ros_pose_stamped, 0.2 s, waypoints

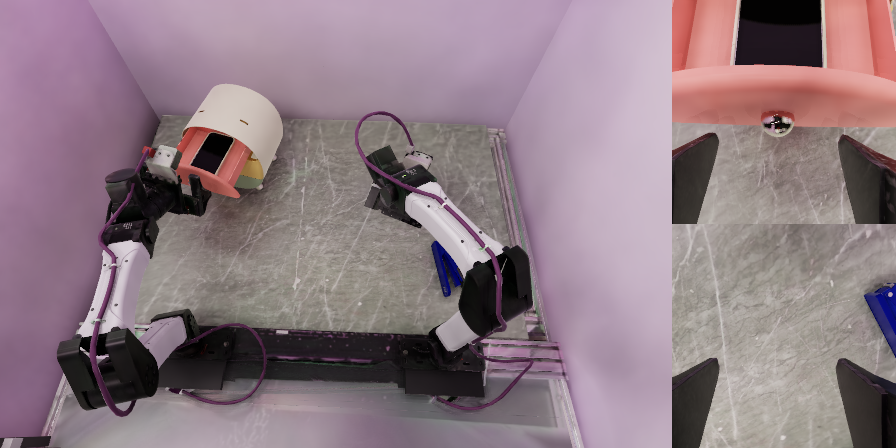R 315 -185 159, 50 -23 -84, -40 -92 2, 89. L 328 317 206, 88 -23 -41, -24 -97 2, 89. Camera -162 -49 974, 47 1 -88, 4 -100 1
right_pose: {position: {x: 0.3148, y: -0.1851, z: 0.1594}, orientation: {x: 0.939, y: -0.193, z: 0.278, w: 0.067}}
right_gripper: {position: 0.0891}
left_pose: {position: {x: 0.3283, y: 0.3172, z: 0.2061}, orientation: {x: 0.834, y: -0.098, z: 0.539, w: 0.073}}
left_gripper: {position: 0.0893}

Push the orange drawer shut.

right_pose: {position: {x: 0.3145, y: -0.1848, z: 0.1589}, orientation: {x: 0.937, y: -0.195, z: 0.280, w: 0.068}}
right_gripper: {position: 0.0897}
left_pose: {position: {x: 0.3920, y: 0.3041, z: 0.2091}, orientation: {x: 0.831, y: -0.106, z: 0.541, w: 0.069}}
left_gripper: {position: 0.0898}
